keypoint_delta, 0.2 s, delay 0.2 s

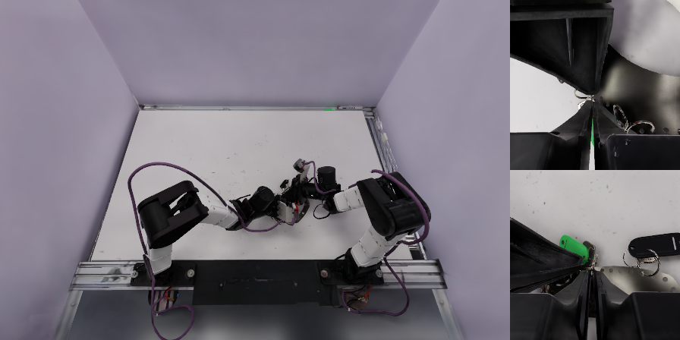R 111 830 386, -84 42 34, 52 48 71, 2. L 85 829 372, 70 55 46, 2 62 -78, 3. Camera 854, 0 86 52, 100 0 0

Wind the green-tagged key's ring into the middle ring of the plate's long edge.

R500500499502502503498498496 L498497499500498503500503496
